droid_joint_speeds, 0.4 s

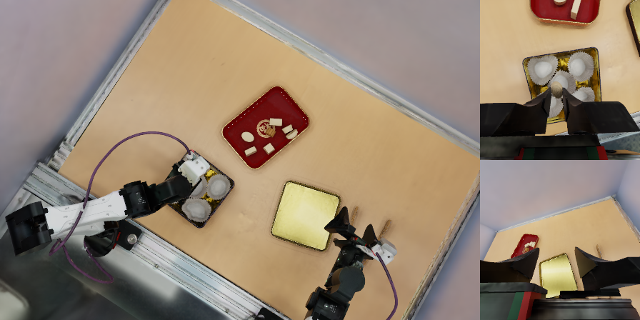R joints 2 58 35 12 -1 20, 361 -277 235, 98 6 -20, -2 -94 -34, 81. L joints -40 64 32 -19 -16 -21, 228 157 80, 63 -19 -75, -24 -97 4, 26. Camera 183 -42 1485, 12 8 -99, 52 -85 0

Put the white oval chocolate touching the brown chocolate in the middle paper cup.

[0.00, 0.00, 0.00, 0.00, 0.00, 0.00, 0.00, 0.00, -0.04, -0.04, 0.01, 0.03, 0.05, 0.82]
